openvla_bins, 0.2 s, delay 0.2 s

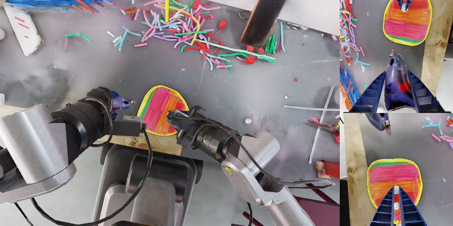R 7 8 646, -60 -33 73, 47 -88 0, 10. L -156 -22 556, 13 -27 95, -16 94 29, 51. Camera 699, 8 6 -99

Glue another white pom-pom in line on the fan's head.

127 128 133 126 134 131 12 128 128 128 128 128 128 22
